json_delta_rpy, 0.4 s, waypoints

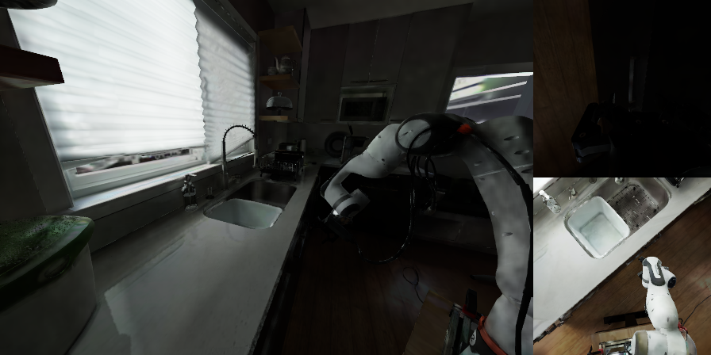R 593 -139 -140, 46 29 -84, 71 45 54, 84. Camera 138 549 433, 76 -58 -29, -60 -80 3

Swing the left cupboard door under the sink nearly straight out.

{"arm": {"position": {"x": 8.9, "y": 23.1, "z": -23.6}, "rotation": {"roll": 0.1, "pitch": 0.0, "yaw": -0.1}, "grip": 0.49}}
